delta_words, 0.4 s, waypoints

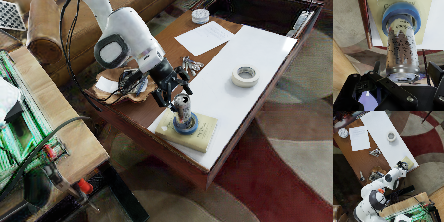R 1 559 460, 49 78 -38, 59 2 81, 87. Camera 725, -8 79 61, 99 10 0

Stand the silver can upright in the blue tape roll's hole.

R left 10 up 60 away 10 tipaway 0 open 1
